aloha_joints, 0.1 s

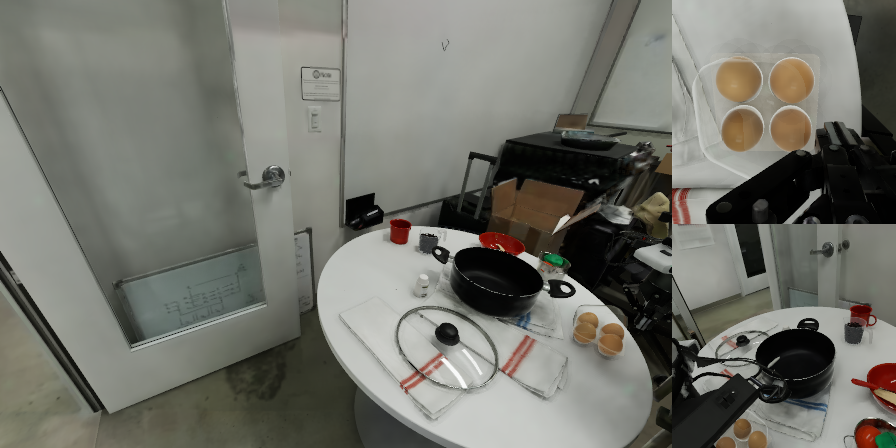R joints -25 40 -14 -152 -44 194 -91, 287 -170 107, 0 0 -100, -99 -14 0, 0. Camera 346 692 602, 71 -52 -47, -58 -81 2
[-0.430, 0.699, -0.251, -2.651, -0.761, 3.391, -1.593, 0.00]

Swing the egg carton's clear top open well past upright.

[-0.379, 0.821, -0.288, -2.601, -0.729, 3.478, -1.605, 0.00]
